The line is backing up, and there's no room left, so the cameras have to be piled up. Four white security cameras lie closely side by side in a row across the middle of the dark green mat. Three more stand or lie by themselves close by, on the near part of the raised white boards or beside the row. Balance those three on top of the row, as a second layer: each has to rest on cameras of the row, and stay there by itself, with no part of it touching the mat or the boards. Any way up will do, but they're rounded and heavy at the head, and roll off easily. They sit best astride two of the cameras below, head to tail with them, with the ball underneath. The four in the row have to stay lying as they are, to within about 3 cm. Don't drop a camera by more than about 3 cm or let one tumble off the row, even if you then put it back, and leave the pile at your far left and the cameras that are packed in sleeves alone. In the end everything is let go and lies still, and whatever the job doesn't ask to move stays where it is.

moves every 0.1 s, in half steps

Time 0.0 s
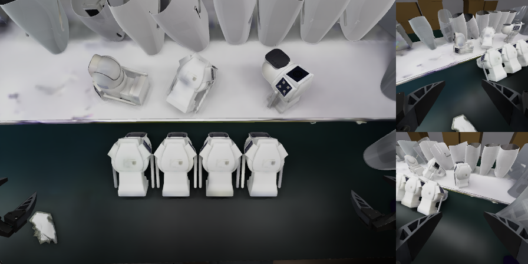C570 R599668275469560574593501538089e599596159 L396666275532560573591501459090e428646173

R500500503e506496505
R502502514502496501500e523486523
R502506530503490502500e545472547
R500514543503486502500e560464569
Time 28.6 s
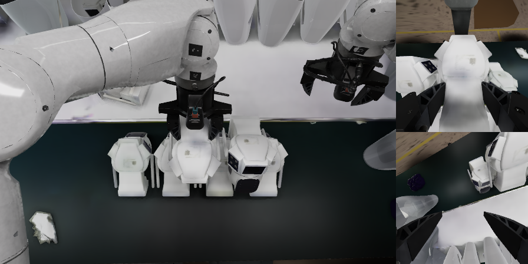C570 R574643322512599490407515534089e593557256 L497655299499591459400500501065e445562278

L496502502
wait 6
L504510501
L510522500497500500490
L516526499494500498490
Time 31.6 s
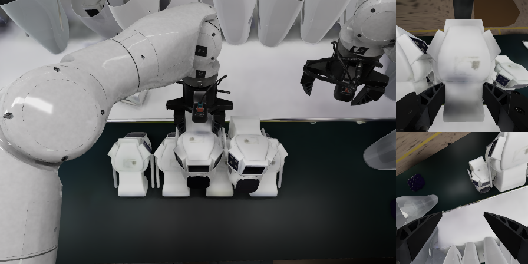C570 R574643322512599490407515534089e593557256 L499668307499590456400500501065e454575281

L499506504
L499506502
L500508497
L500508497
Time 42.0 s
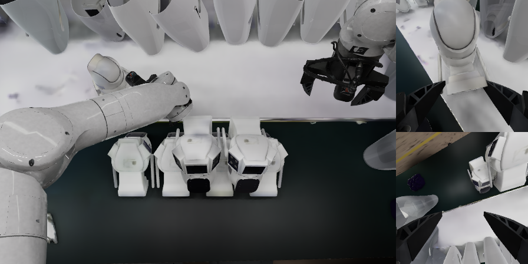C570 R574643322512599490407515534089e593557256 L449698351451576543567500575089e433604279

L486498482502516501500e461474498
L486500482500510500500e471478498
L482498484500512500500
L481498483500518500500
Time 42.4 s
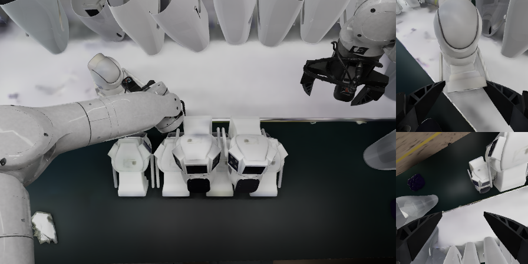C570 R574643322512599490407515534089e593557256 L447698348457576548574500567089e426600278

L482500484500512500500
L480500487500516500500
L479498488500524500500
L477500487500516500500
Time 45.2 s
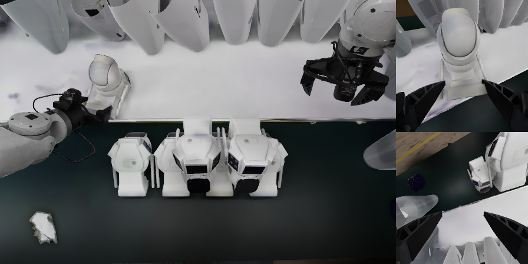C570 R574643322512599490407515534089e593557256 L424695343528569567593499462090e389586254

L495490484511498496500
L494500488507498498500
L496500492508500496500
L494506485505500496500
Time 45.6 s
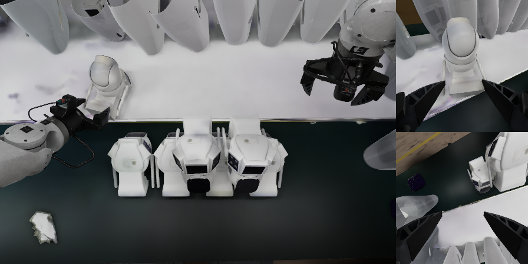C570 R574643322512599490407515534089e593557256 L423694341529563572593499463090e387587251

L497508485504500498500
L497506488506500499500
L497506490
L496506492503500500500
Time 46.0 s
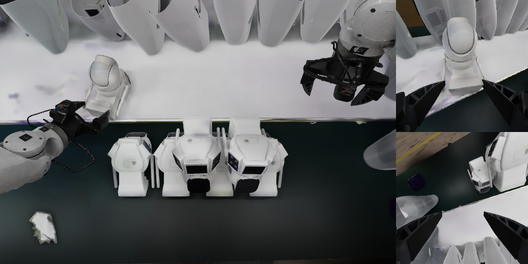C570 R574643322512599490407515534089e593557256 L423695339530560574593500463090e386588250

L498504493504500498500
L495506491504500498500
L495504491504500498500
L495504491504500498500
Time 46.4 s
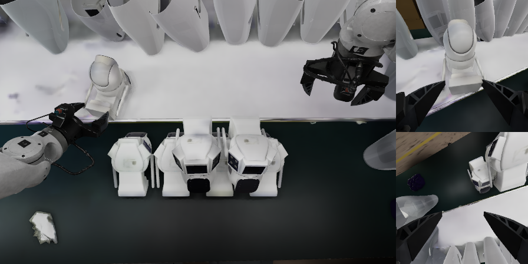C570 R574643322512599490407515534089e593557256 L422695338531557576593499463090e385589249

L497504490504500498500
L497506490504500498500
L496506489506500499500
L495506491
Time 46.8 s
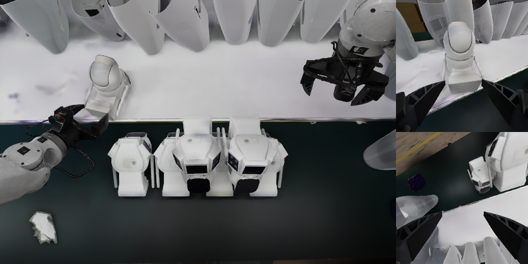C570 R574643322512599490407515534089e593557256 L422695337532554578593499463090e385591248

L495506494
L497502498
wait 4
L502510494507494498500
L505520491514488495500
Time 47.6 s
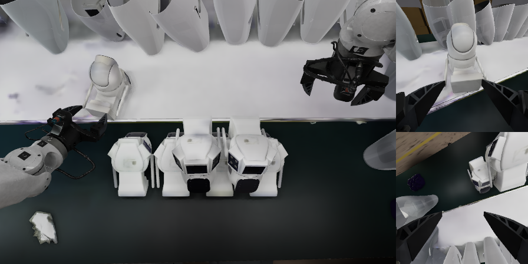C570 R574643322512599490407515534089e593557256 L421696336529550582594500466090e385592249

L511532483511488496500
L510534490507490498500
L511534499507492498500
L509532505507492498500
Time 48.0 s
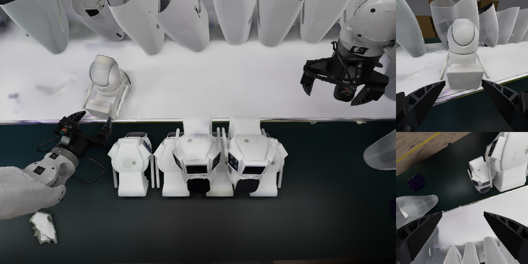C570 R574643322512599490407515534089e593557256 L422701335524543587597500474090e388599252

L509528502504494498500
L509520507e506528499
L508514516e504522495
L502512517
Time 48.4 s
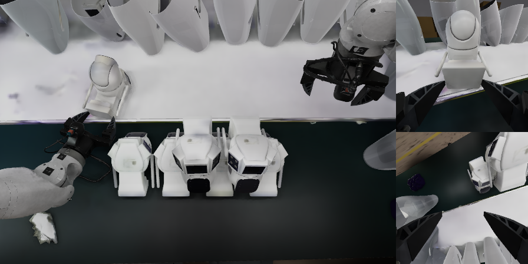C570 R574643322512599490407515534089e593557256 L423705338522541588597500476090e390604253

L505512514
L508508509
L507506511
L505506514
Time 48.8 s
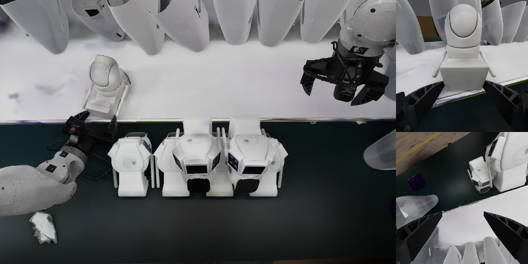C570 R574643322512599490407515534089e593557256 L424707340522542588597500476090e392606254

L506506515e501514496
L506506512e501514493
L503506510
L501504508
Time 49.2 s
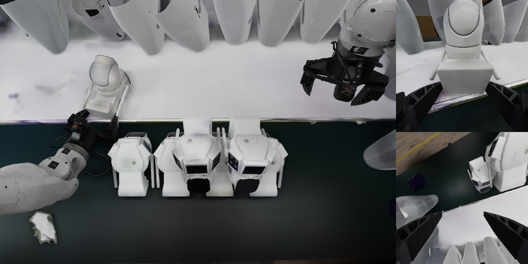C570 R574643322512599490407515534089e593557256 L424708342522542588597500476090e392608253

L505502509
L505504509
L507504508
L506502505
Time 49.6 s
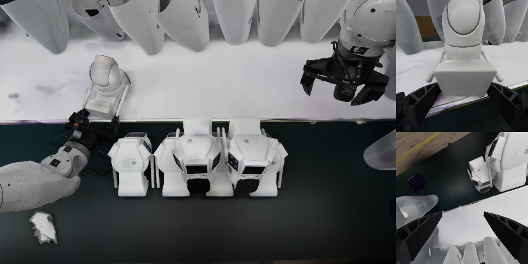C570 R574643322512599490407515534089e593557256 L425708343522541588597500476090e393609254

L503500502500500500460
L503500502500500500460
L502500501500500500460
L502500501500500500460e498504493
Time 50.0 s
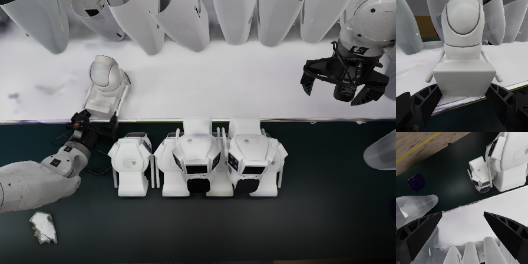C570 R574643322512599490407515534089e593557256 L425708343522542588597500476078e393609254

L502500501500500500460
L500488500
L500476500
L500478503
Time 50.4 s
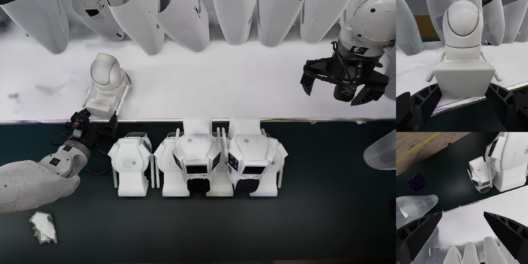C570 R574643322512599490407515534089e593557256 L425706343522542588597500476078e392608253

L499488504
L499496502
L499496502
L499496502
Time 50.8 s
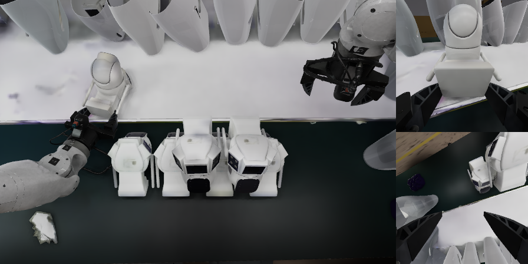C570 R574643322512599490407515534089e593557256 L425706343522542588597500476078e392608253

L499496502
hold
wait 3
L499488502497500500490
L499476502494500501490
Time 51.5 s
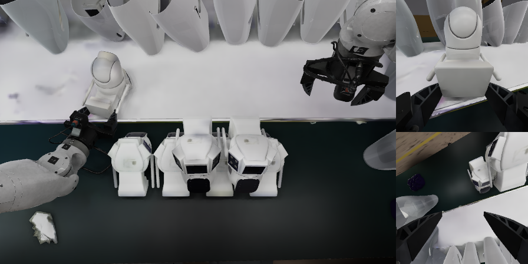C570 R574643322512599490407515534089e593557256 L425704343522543587597500476078e391606252

L498478503
L499476502504500498490
L498474499510500497490
L498480499508500499490
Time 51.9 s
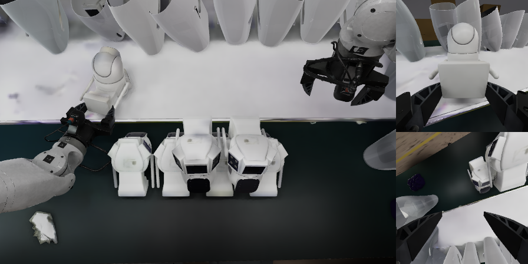C570 R574643322512599490407515534089e593557256 L425699344522540589597500476078e389604251

L500482497508502499490
L501476498510502497490
L500474497508500496490
L501480498507500498490
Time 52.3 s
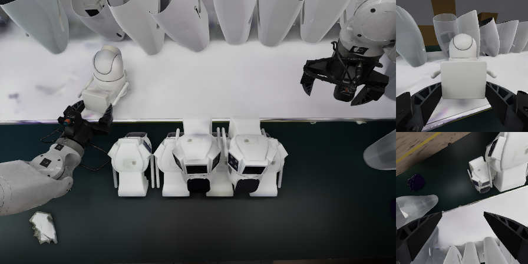C570 R574643322512599490407515534089e593557256 L425694344523533591597500476078e388603250

L501478498508500499490
L501474498508500499490
L501472498510500497490
L501478498507500498490e489504481
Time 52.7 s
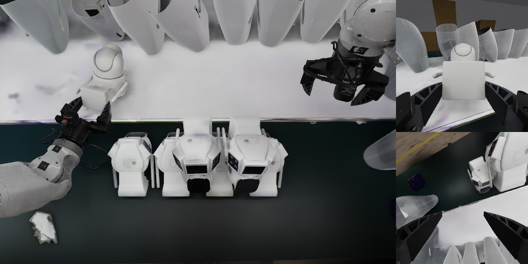C570 R574643322512599490407515534089e593557256 L425689344523527593597500476078e387602248

L501480498507502498490e489506479
L500476497508500496490
L501476496510500497490
L502482497507500498490
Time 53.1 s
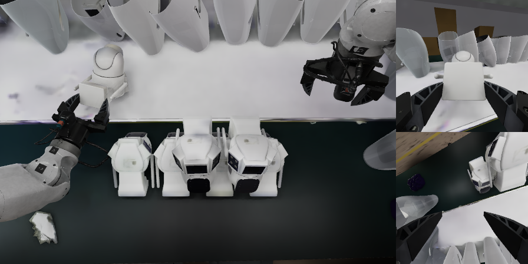C570 R574643322512599490407515534089e593557256 L425684344524521595597500476078e385603245

L503484500
L503476502
L504468505e487494477
L504468508493502502490e484484472
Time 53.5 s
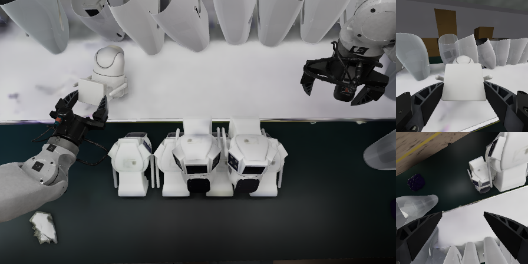C570 R574643322512599490407515534089e593557256 L425680344524522595597500476078e383601242

L504472508485500503490
L503472510483500502490
L503468515479500504490
L505468519475500506490
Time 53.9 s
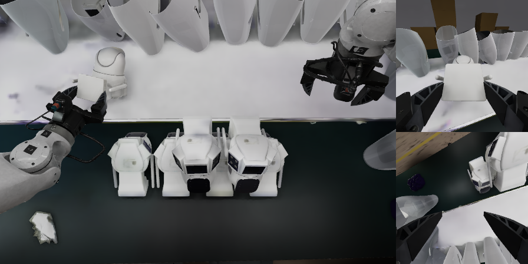C570 R574643322512599490407515534089e593557256 L426676346522539589597500476078e380595239

L505470516482500504490
L505474516486502502490
L506482515485502503490
L508482516485500503490
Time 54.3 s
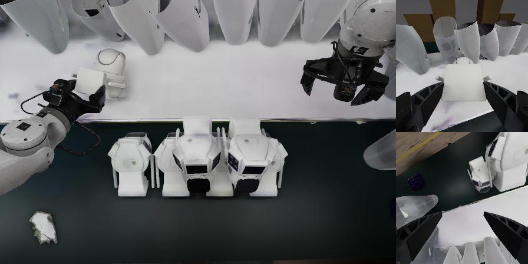C570 R574643322512599490407515534089e593557256 L426674348521550584597500476078e380592238

L509482515482500504490
L509484515483502502490
L509486515488502503490
L507490511490500503490
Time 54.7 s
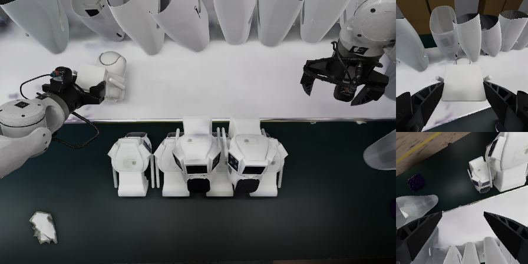C570 R574643322512599490407515534089e593557256 L426672350519561577597500476078e380589240

L507490511490500503490
L505492509490502503490
L504492511490502503490
L505492509493500499490
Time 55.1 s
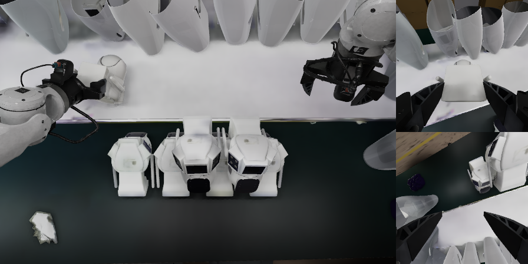C570 R574643322512599490407515534089e593557256 L426671351518568572597500476077e382588243

L505492509492500501490
L507494508488502503490
L505492509490502503490
L507490511490500503490
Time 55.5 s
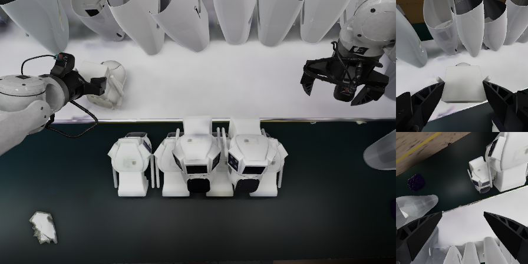C570 R574643322512599490407515534089e593557256 L427671352516574565597500476078e383586245

L507492511488500503490
L507488513489502501490
L507490511488502503490
L507492508485500503490
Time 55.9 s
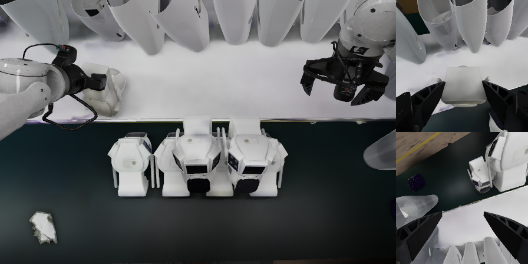C570 R574643322512599490407515534089e593557256 L427671352514581557597500476077e386585250

L507492511482500504490
L506490512484500505490
L507490511492502501490
L508492506
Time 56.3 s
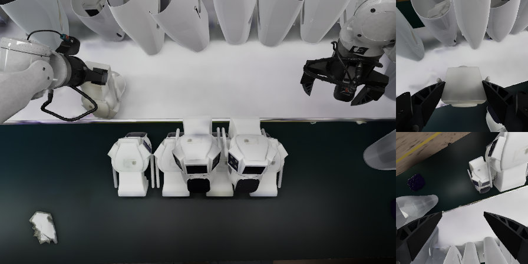C570 R574643322512599490407515534089e593557256 L427670354513586549597500476077e389583254

L503496502
L503496502
L503498502
L503498502
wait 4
L500502500506500499490
L498504499511500499490
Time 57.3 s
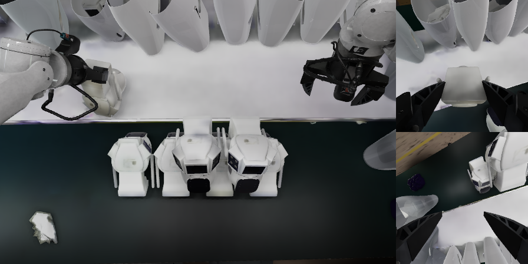C570 R574643322512599490407515534090e593557256 L428669355513585551597500475077e389583254

L495510494512500497490
L495512496512500497490
L496512495512500497490
L499512494507500498490
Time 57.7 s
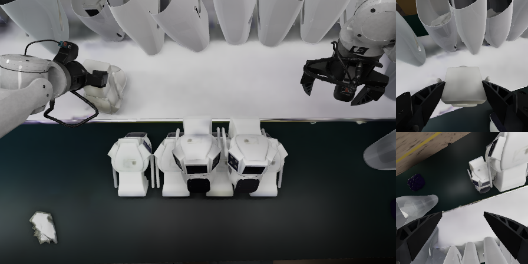C570 R574643322512599490407515534090e593557256 L427671354515580559597500475077e386585251

L498512493
L500510497
L500510500
L500508500
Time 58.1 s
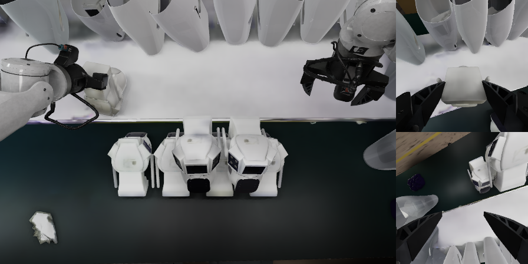C570 R574643322512599490407515534090e593557256 L427672354515580559597500475077e386585250

L501504498500500500514
L501502498502500501506
hold
L500504497
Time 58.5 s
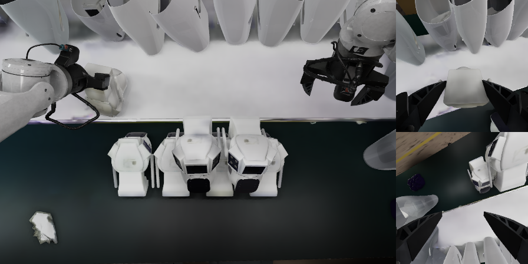C570 R574643322512599490407515534090e593557256 L427672354515579559597500475084e386585250

L500504497
L500506497
L498504496
L497504498
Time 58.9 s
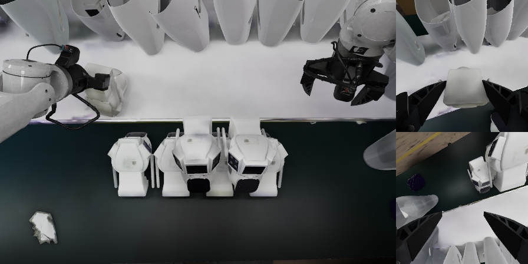C570 R574643322512599490407515534090e593557256 L428672354515579559597500475084e386586250

hold
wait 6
L499508492507500498500
L498516483515502494500
L494522475515502494500
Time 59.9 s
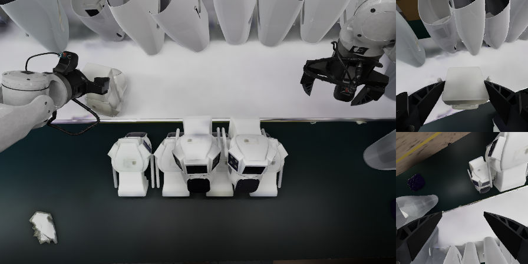C570 R574643322512599490407515534090e593557256 L427674353517574565597500474084e384587247

L496528479515500494506
L500530487518502493506
L501526488511502496500
L501526488514500495500
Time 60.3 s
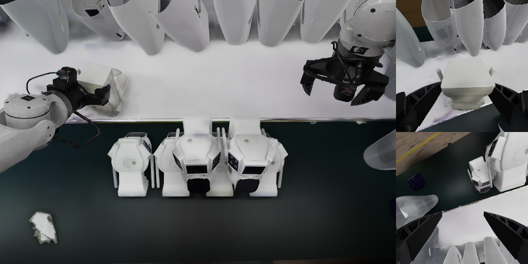C570 R574643322512599490407515534090e593557256 L426678351520565574597500474089e382590244

L503524492521502493500
L498530486511502496500
L499528489511502496500
L504524495519502495500
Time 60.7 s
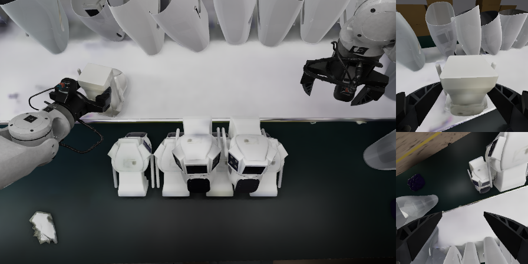C570 R574643322512599490407515534090e593557256 L426682350523554581596500473089e382594244

L503530490512502497500
L503530490511502496500
L504522495515502494500
L503528490514502495500
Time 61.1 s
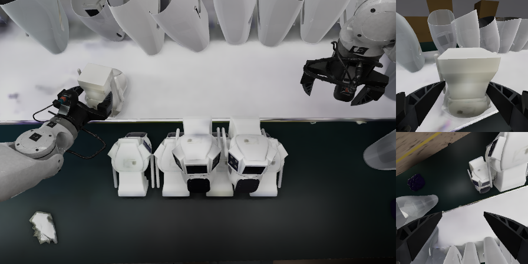C570 R574643322512599490407515534090e593557256 L426686349525543586596500472089e384598245

L505518494507502498460
L504510495500500500460
L496504499497498500460
L491508495497498500460
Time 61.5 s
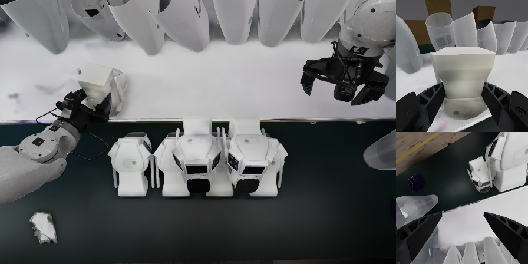C570 R574643322512599490407515534090e593557256 L428687349527541587596499470066e384600245

L491508495497498500460
L491508495497498500460
L492508497497498500460
L492496497
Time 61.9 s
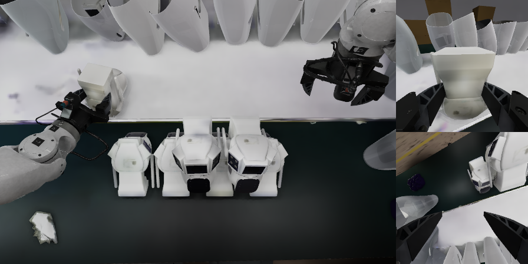C570 R574643322512599490407515534090e593557256 L427687349527541587596499471066e384599245

L492484497
L494472498
L499462504
L505454509
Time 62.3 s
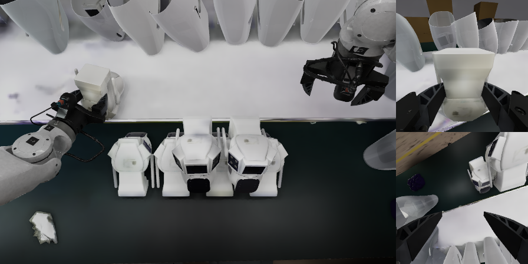C570 R574643322512599490407515534090e593557256 L426684347526544586596499472065e382597242

L507452511
L506454512
L506466512
L507478511
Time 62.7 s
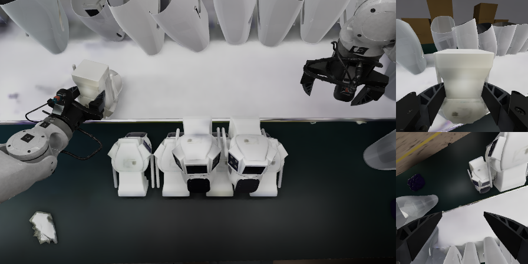C570 R574643322512599490407515534090e593557256 L425680348526544586596499472065e381595240

L508482509
L508482509
L505486506
L502494504
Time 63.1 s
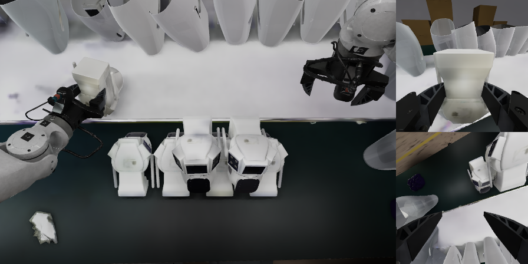C570 R574643322512599490407515534090e593557256 L426679348526543587596499471065e381595240

L502496501
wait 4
L499500502500500503490e500500500
L497498500502502504490e502498501
L497500500504504508490e502496501
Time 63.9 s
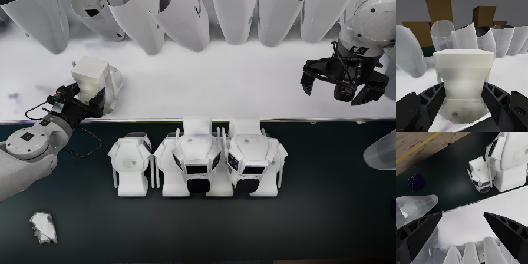C570 R574643322512599490407515534090e593557256 L426678349526542587596501471065e381595240

L494498501505506514490e500496503
L490496503507508521490e500494503
L489492501509508525490e499492502
L488490503510510526490e499490502
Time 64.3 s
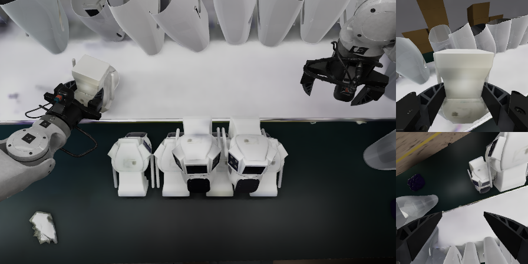C570 R574643322512599490407515534090e593557256 L425677349526541588592517465065e381594241

L488486503512512527490e500488503
L484484505516512532490e500486503
L485480506517514536490e500486503
L488478506517516536490e499484502
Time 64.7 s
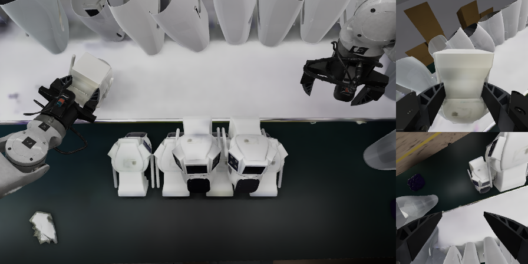C570 R574643322512599490407515534090e593557256 L422673349526537589581542459065e381591241

L488472506519518537490e500484500
L489468504522520540490e500482500
L490464503525520540490e500480500
L492462501527520541490e500480500
